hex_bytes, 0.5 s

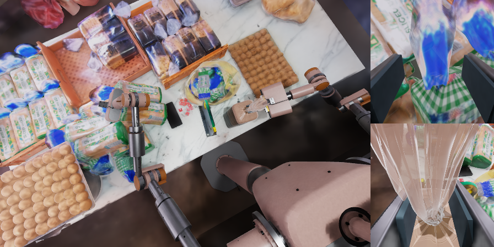R 314 754 178, -87 41 -25, -28 -1 96, 25. L -388 797 190, -59 81 8, 14 0 99, 50. Camera 1048, 0 99 14, 100 0 0

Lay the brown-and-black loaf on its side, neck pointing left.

7B274F4AF9347E47B3BBE80080080080080080061E
